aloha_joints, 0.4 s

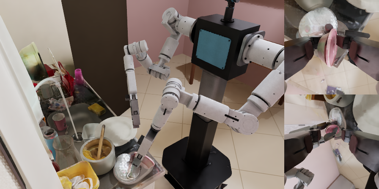R joints 134 -102 70 92 36 -91 -112, 595 4 181, 33 72 -62, -32 -53 -79, 86. L joints -140 -94 137 -71 -38 90 10, 655 114 50, 15 -27 -95, -87 -49 0, 27. Torso joints 344. Base. Camera 1034 711 945, -46 -68 -56, -83 56 0
[-2.436, -1.634, 2.386, -1.236, -0.662, 1.574, 0.176, 0.26, 2.337, -1.783, 1.217, 1.611, 0.634, -1.587, -1.955, 0.85, 0.344, 0.000, 0.000, 0.000]

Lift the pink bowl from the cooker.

[-2.445, -1.623, 2.379, -1.274, -0.677, 1.619, 0.167, 0.24, 2.319, -1.781, 1.225, 1.621, 0.636, -1.562, -1.972, 0.85, 0.344, 0.000, 0.000, 0.000]
